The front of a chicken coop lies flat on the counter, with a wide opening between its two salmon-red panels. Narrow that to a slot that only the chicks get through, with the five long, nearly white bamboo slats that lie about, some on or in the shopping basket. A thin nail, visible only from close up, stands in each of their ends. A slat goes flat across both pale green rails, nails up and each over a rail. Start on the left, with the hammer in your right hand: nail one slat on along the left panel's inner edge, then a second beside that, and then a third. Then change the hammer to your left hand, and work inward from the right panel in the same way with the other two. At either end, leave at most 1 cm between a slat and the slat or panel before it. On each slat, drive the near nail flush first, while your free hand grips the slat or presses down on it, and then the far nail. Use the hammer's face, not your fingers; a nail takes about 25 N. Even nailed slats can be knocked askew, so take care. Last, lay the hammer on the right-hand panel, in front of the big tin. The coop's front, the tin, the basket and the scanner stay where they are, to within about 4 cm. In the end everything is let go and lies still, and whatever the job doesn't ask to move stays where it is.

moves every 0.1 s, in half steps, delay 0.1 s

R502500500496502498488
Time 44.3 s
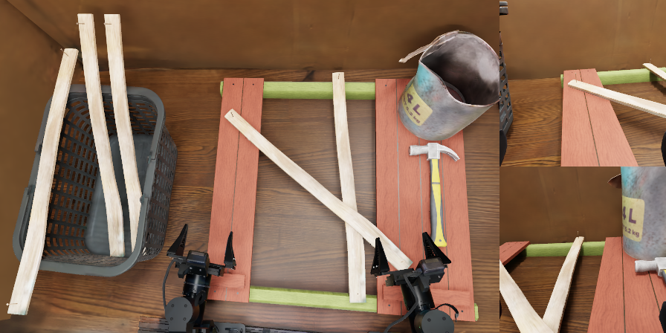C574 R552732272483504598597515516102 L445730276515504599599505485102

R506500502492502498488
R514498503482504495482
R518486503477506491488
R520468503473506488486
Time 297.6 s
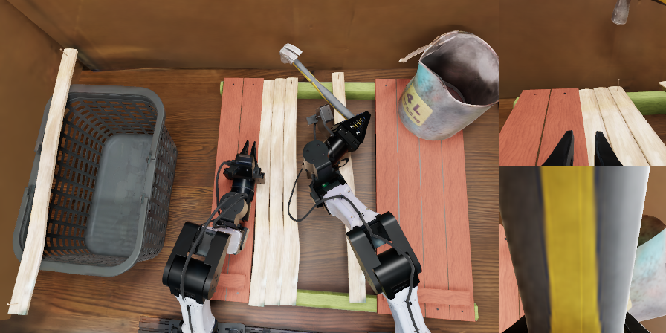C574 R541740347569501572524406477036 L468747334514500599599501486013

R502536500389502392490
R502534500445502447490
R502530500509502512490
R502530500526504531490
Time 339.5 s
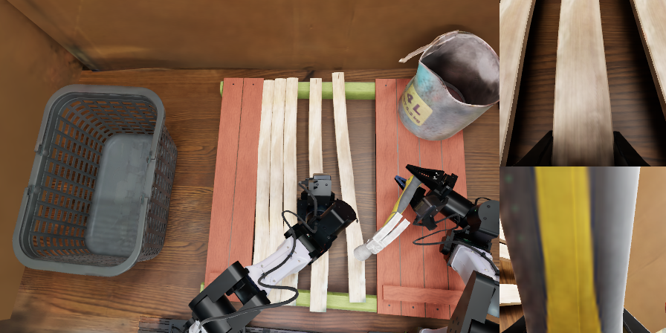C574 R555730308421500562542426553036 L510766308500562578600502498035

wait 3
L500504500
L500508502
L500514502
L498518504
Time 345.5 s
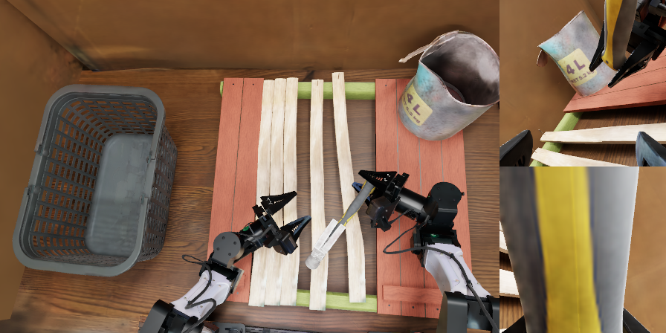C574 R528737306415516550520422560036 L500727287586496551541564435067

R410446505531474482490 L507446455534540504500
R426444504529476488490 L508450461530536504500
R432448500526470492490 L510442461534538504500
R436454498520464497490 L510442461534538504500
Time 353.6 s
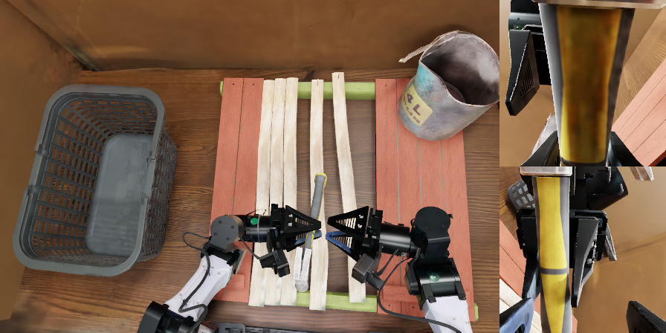C574 R511708270403512519497409541060 L509713273600492497506590456029

R482516469496512492500
R479522485495512490500
R480530499493514490500
R486532509495516490500
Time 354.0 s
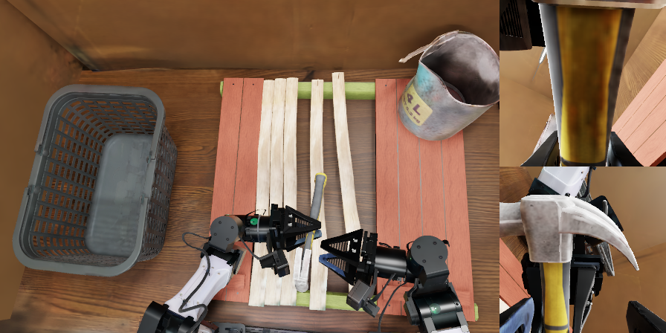C574 R506704261402512518497409541060 L509713273600492497506590457029

R487536517497516490500
R485538525499514490500
R486540527499514490500
R486538529499514490500
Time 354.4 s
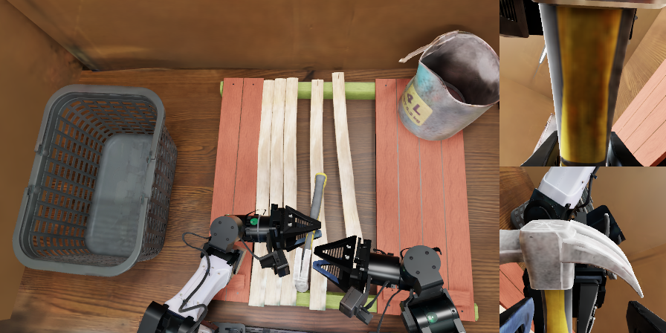C574 R504703259402512518497409542060 L509713273600492497506590457029

R490540529499514490500
R488540531501512490500
R484540531501510490500
R486540529501508490500
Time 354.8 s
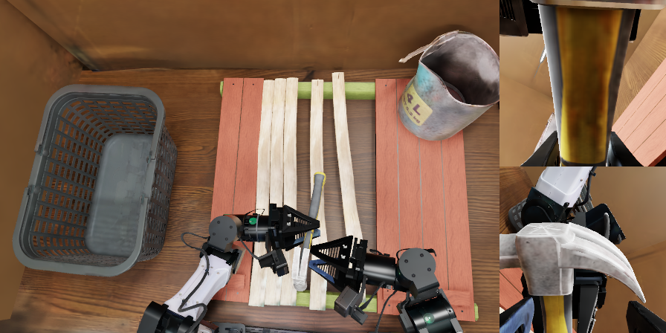C574 R502703259403512521498410543060 L508713274600492498506590457029

R489536525503508490500
R493536524503508490500 L504500498
R498534526503508490500
R500532526504510492500
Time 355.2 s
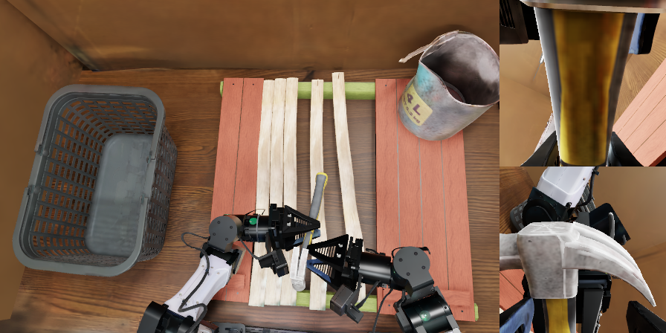C574 R501704260403513520497410544060 L508713273600492497506590457029

R500532526504510492500
R499530522504508492500
R501522514504506494500
R500512506504502496500
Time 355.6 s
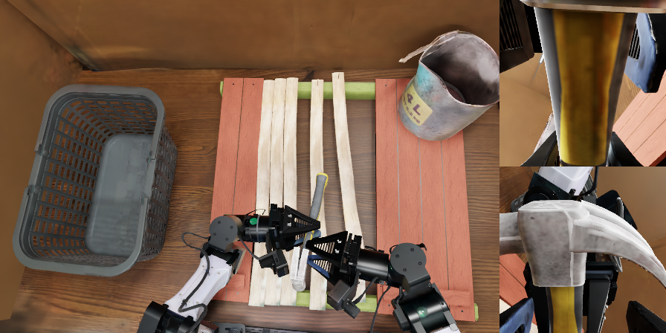C574 R501708263404516524496410544060 L509713273600492497506590457029

R500506502
hold
hold
hold
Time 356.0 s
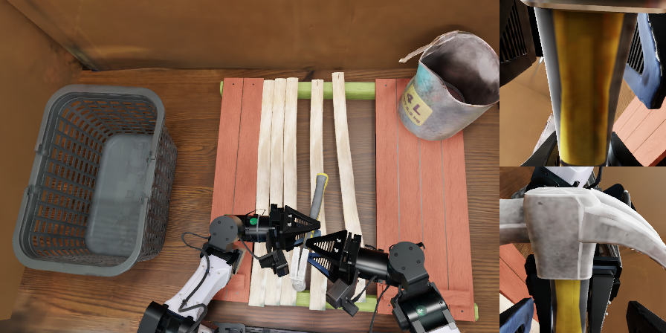C574 R501708263404516524495409542060 L509713273600492497506590457029

hold
R494502498498500500480
R488502499498500500480
R488502501498500500490
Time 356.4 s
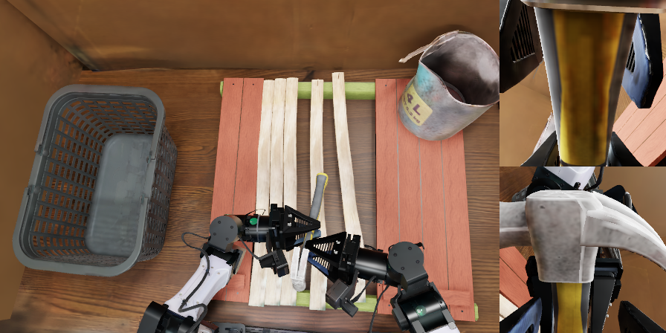C574 R500709262404517523494409542040 L509713273600492497506590457029

R488502505
R488500505
R490498505
R494498504498502502494
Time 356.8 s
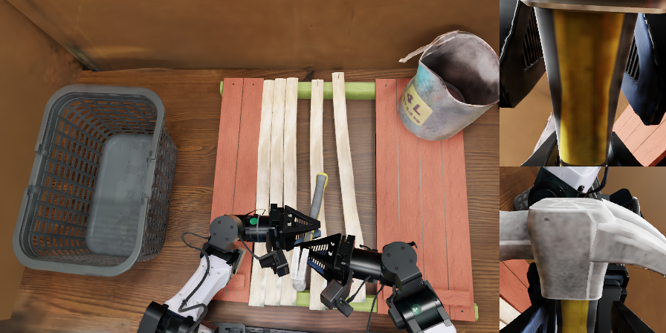C574 R498709262404517523494410542040 L509713273600492498506590457029

R498498504498502502494
R500498502
R500498502
R500496502
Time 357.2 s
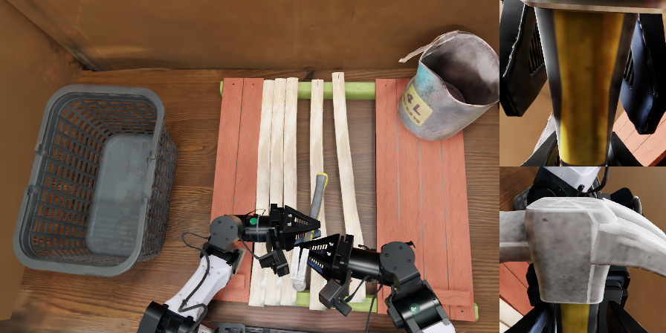C574 R498709263404517523494410542035 L509713273600492498506590457029

hold
R500498502498500502465
R500498502500500502465
R500496502500500502476
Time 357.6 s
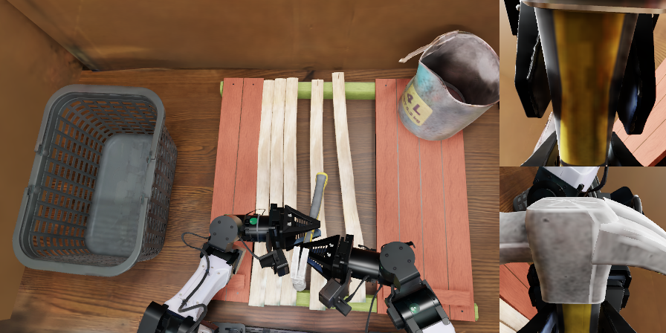C574 R498710263404517523495410543025 L509713273600492498506590457029

R500496502500500502476
R500496502500500502476
R500494502
R500494502
R500494502
R500496500
R500494500
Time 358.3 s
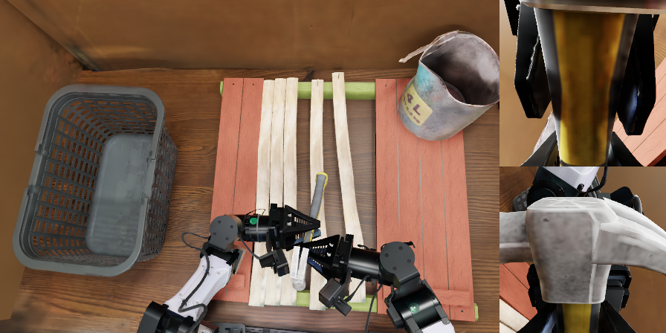C574 R498710263404516523495410544025 L508714274600492498506590456029

R500494500
R500496500
R500496500
R500496500
R500496500
R500496500
R500496500
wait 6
L500500500502500500540
L500500500502500500540
L500504500500500502532
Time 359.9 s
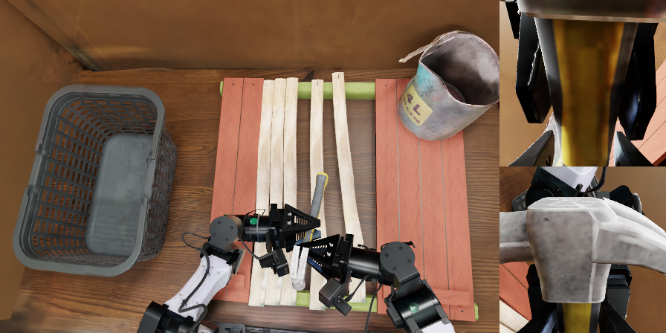C574 R497710263404516523496411545025 L509713273600492497506590458066

R500496498 L498508502
R500496496 L498508502
R500496496 L498506504
R500496498 L498506502
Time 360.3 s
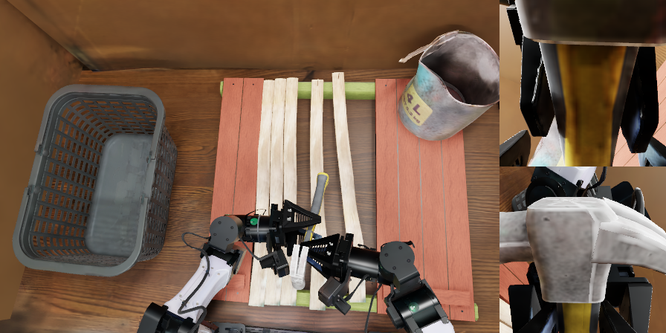C574 R498710263404517524496411545025 L509713273600492497506590457070

R500496496 L498504502
R500496496 L499508510500502502477
R500496498 L501514520498504504477
R500496498 L508530540496510508513
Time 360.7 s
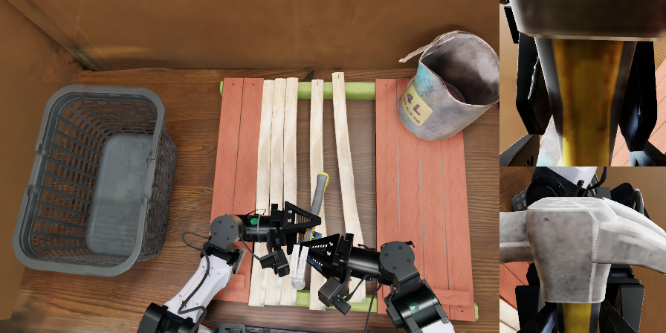C574 R498710263404517524496410544025 L509712274600492497506591458048

R500496498 L511550555495514512523
R500496498 L514558565497516516510
R500496498 L516554559501518516500
R500496498 L513544551509518512500
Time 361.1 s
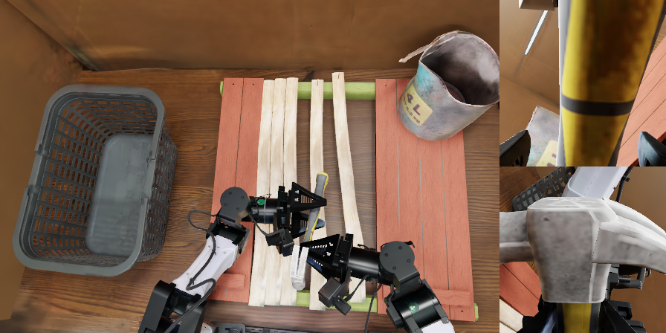C574 R497710263404516523495410544025 L513720285600502492495587450070

L508530534514514505500
L506528528514514503500
L506528526510512503500
L506528526508512504500
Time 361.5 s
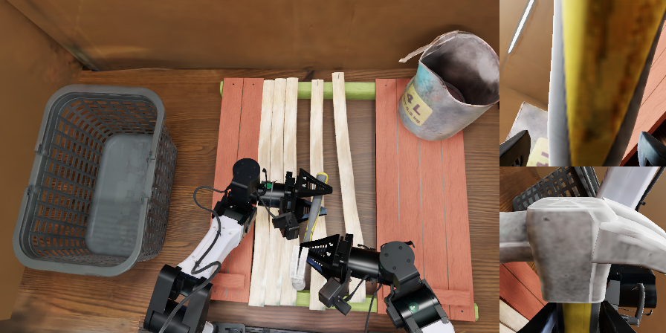C574 R497710263404516523495410544025 L515724291599507487488588453070

L503526522508510504500
L503522518508510502500
L501518516508508500500
L501520514506508500500
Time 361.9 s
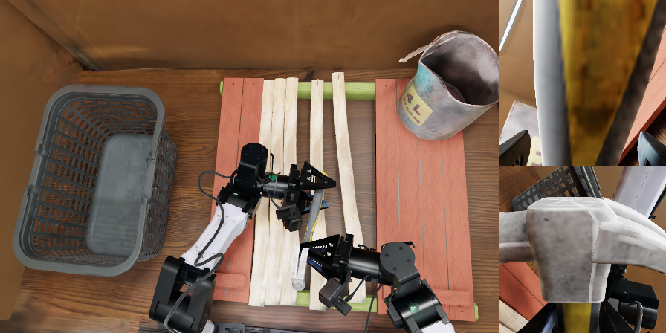C574 R497710263404516523495410544025 L516726294598511484483588456070

L501522512502508500500
L503522514502508500500
L501522512500506500500
L500518508500506498500
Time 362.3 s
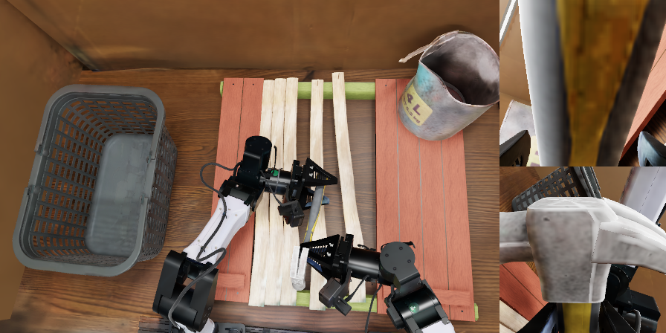C574 R497710263404516523495410544025 L517727296598513483481589458070

L498516502498506498500
L498516500496504498500
L496516500496504496500
L496516500494504496500
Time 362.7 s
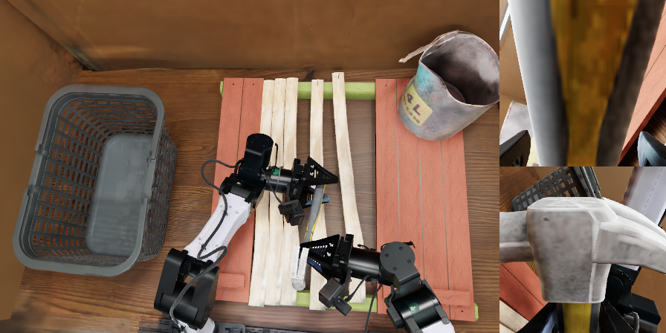C574 R497710263404516523495410544025 L517727297598513483481590461070

L496516498492504498500
L496510496492502500500
L498504496
hold
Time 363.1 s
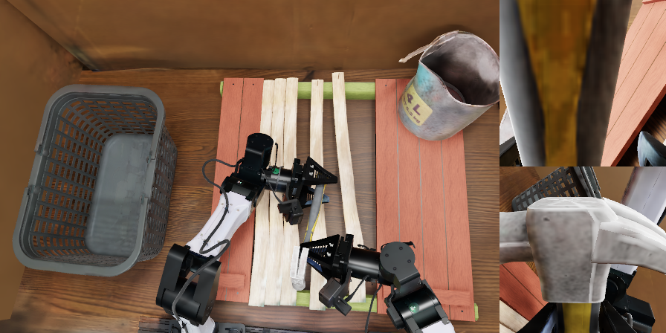C574 R497710263404516523495410544025 L517729297597512481481589459070

hold
hold
L496504504500496504482
L492506508500492508482
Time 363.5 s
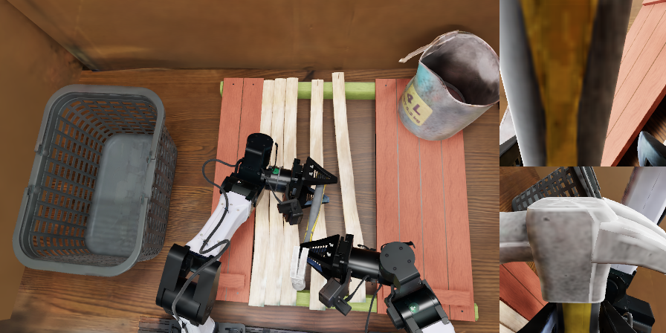C574 R497710263404516523495410544025 L517729297597512480481588457060

L493504510504494506486
R500496504 L495500512508494504494
R500496506508502500490 L497498514510492503500
R500496506508502498490 L497498512508492504500
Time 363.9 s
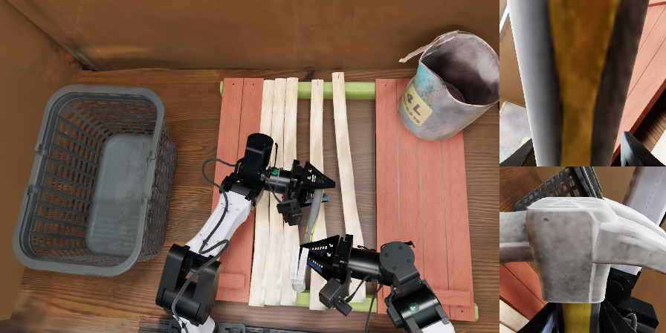C574 R497710262404517522495412547025 L516730296597512480480588456047

R500496506508502498490 L497500512506492504500
R500496506508502500490 L497500512506492504500
R500494506506502500490 L497500510506494504460
R500496506 L496500508504494504460
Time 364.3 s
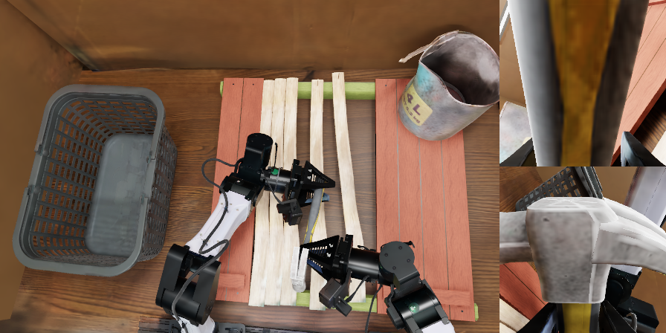C574 R497710262404517521495412546025 L516729297597513481480589458038

R500494506506502500490 L498502506502496504463
R500494504 L498504504502496502463
R500494504 L500504504502498502463
R500494504 L500506502492498504490
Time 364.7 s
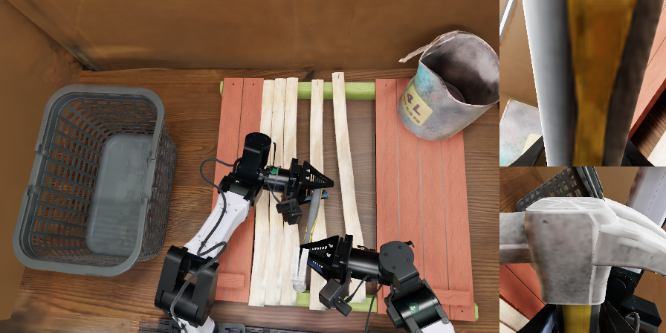C574 R497710262404517522494411545025 L516729297598513482481589459038

R500494504 L500506500484496505490
R500494502 L502504500486498503490
R500494502 L502504500486498503490
R500494502 L502504498486498503490
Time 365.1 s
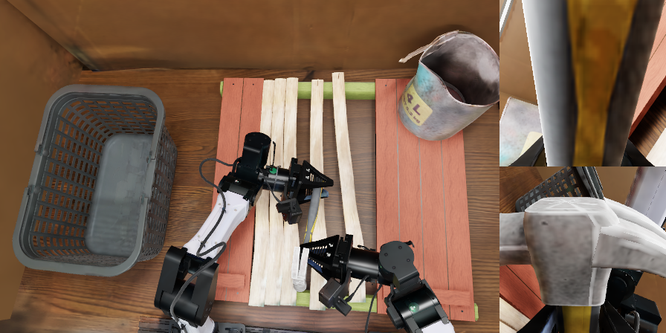C574 R497711263404517522495411545025 L516729298598514483480589459038

R500494500 L502504498486498503490
R500494500 L502504498486498503490
R500494500 L502504498486498503490
R500494500 L502504498486500503490
R500494498 L502504496486500501490
R498494498 L502502498488500501490
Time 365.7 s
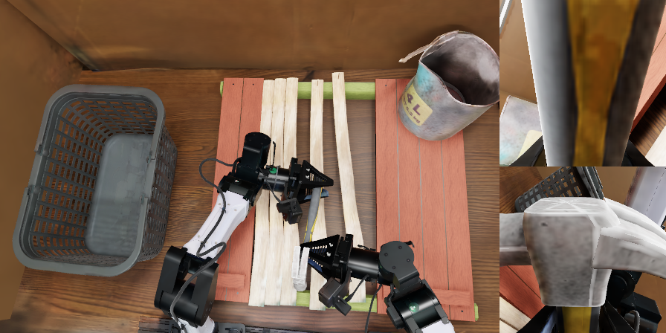C574 R498711263404517523495411545025 L516729298598514484480589458038

R498494498 L502504496486500501490
R500494498 L502502494488500501490
R500496498 L502504494488500501490
R500496496 L502504494490502501490
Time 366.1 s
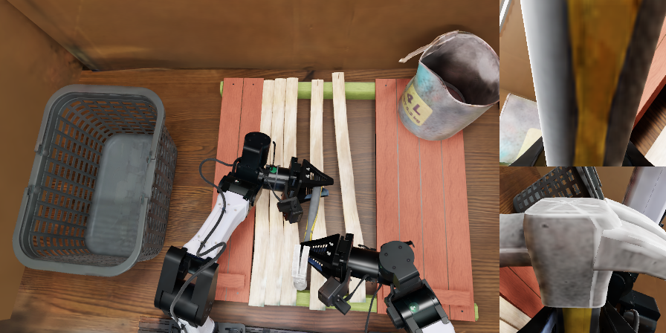C574 R498710264405517524495411545025 L516729299598515485480588458038

R498498494 L500504494490502501490
R498500492 L502504494492502500490
R498500492 L502502494494502500490
R500500494 L500502496
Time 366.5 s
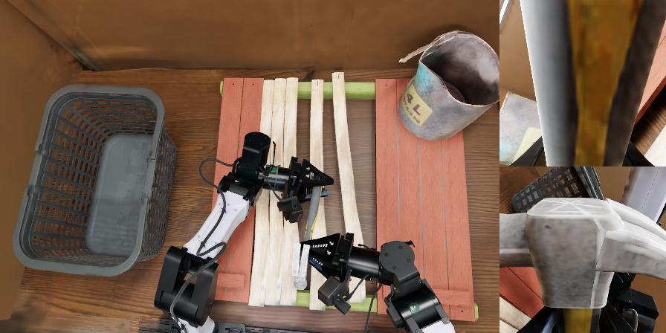C574 R498710264405517524496411546025 L516729299598515485480588456038

R500502494 L500502496
R500502494 L500502496
R498502494
R500502494
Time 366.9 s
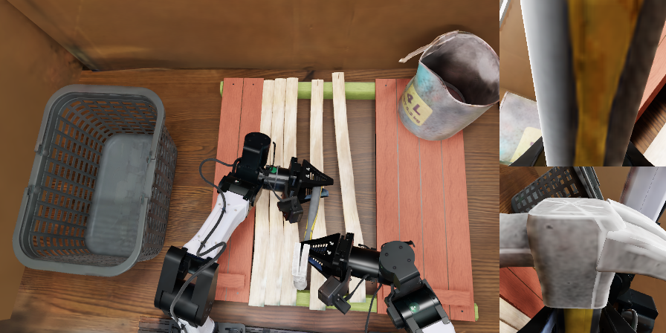C574 R498710264405517524496411546025 L516729298598515485480587455038

R500502494504496500525
R500502494504498500525
R500510496496498498519
R498534496472500498500 L502490508520500495490
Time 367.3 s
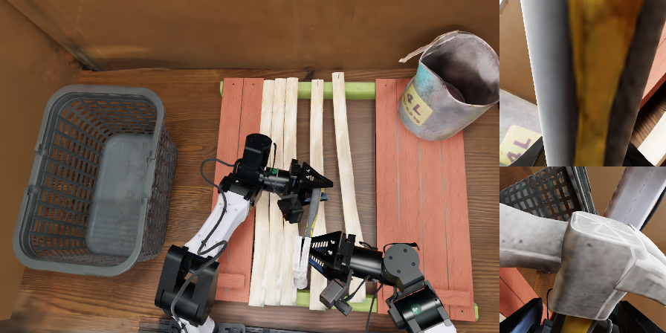C574 R498705264404512525496405529049 L516731297597515482478581445038

R498538494466500498500 L502492508522500497490
R498536496464502500500 L500496506518500497490
R510532495466504500505 L500496504516500499490
R522528497468504500505 L500496504514500499490
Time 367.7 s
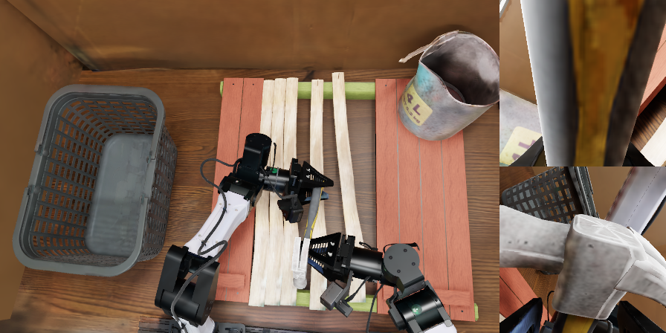C574 R498706263404514523494406533051 L516730297598514483479583448038

R538524502470510500500 L494500508514496499490
R549516507470514502500 L487502511510492497490
R545520519462520500500 L469510518506486496490
R538526532454524501500 L453516523498478496490
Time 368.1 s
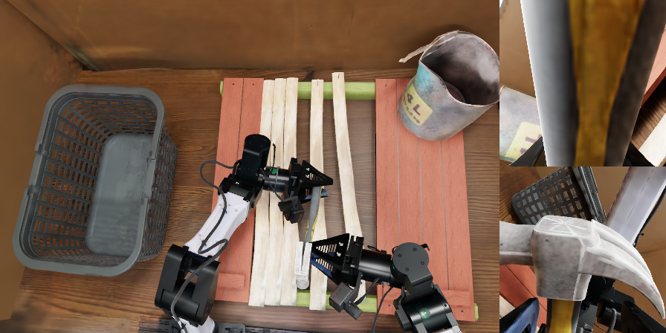C574 R503707262404517524494409541053 L515733300598516490481588456038

R527530547450530501500 L438516528492470494490
R519536559444534499500 L431512526485468491490
R515542555448532499500 L447500513481478491490
R518546563446538497500 L444494507479476487490
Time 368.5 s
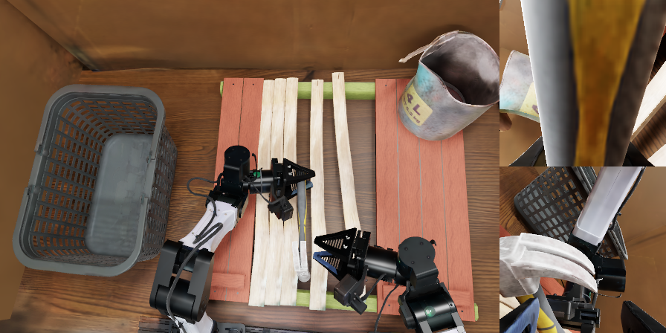C574 R505708265406520526498417555053 L504740307598515510491590457038

R520548569442544497500 L436490508485472485490
R521550577436548496500 L422488503485466481490
R523554579434550496500 L418482501483464479490
R525558577436552496500 L428478496483468477490
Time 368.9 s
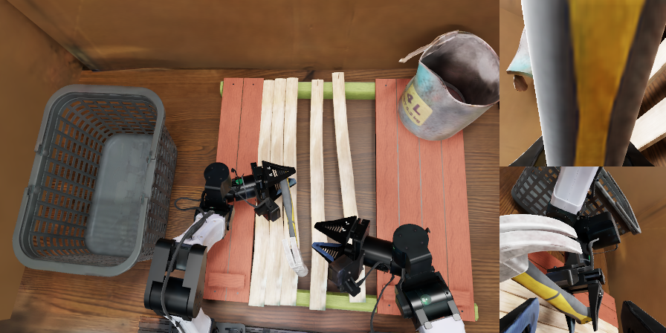C574 R505711272410528533504430571053 L492741309595507529506591459038

R526560575436554496500 L438474496483470477490
R530564570438556496500 L454474497485478481490
R532566568440558496500 L466476500485484485490
R534568566440558498500 L480474503489490489490
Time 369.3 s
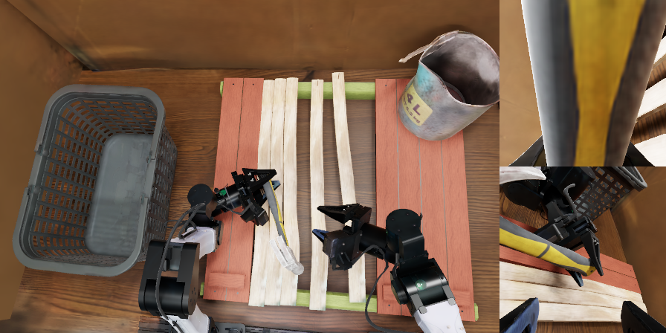C574 R507716280417537541517447583053 L484741308591502542518588456038

R532568564440558498500 L488472501495494490490
R532568562440558498500 L494470500498498492490
R534568560442560495500 L496472498500500494490
R533570556446560495500 L496474498
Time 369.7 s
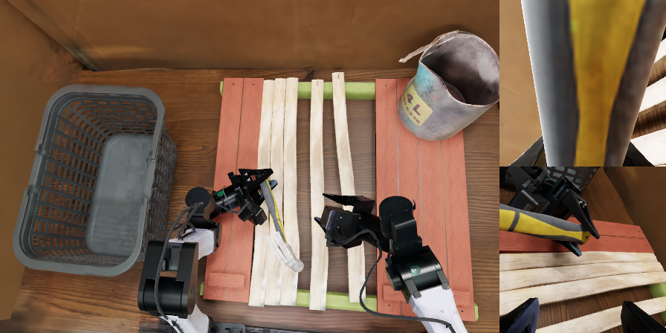C574 R510722288426548546534467588053 L483741309590502544521587455038

R535570554448562495500 L496474498
R539572552450564495500 L496474498
R543574550450564495500 L498476498
R545574545452566495500 L500484498
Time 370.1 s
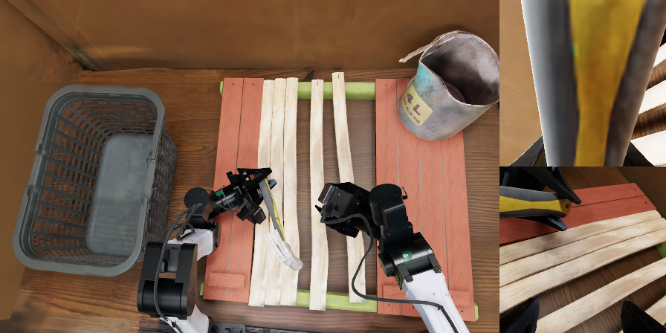C574 R512729294437559550551484584053 L482739309589500545523586454038

R547574543454566495500 L502492498
R547574541455568493500 L502498498
R547574541457568492500
R548574539459570492500
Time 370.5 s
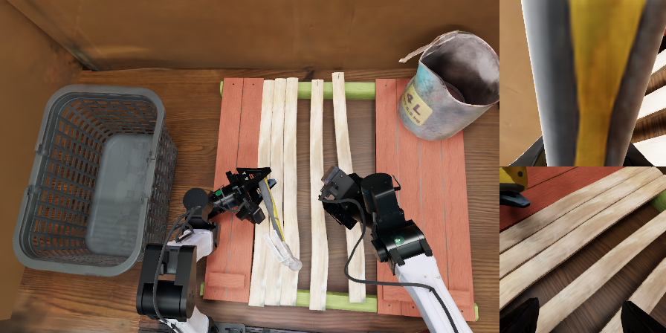C574 R515736300450570551569497572053 L482738309590500544523586454038

R552572537463570490500
R556570533465572490500
R556570531469572488500
R558570529471574488500
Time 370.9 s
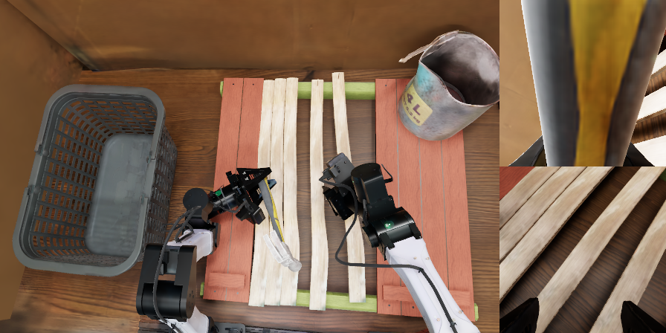C574 R519742305465578551585504553053 L482738309590500544523586454038

R560570527473574486500
R561574522475574485500
R559572521479570485500
R553560513485556485500
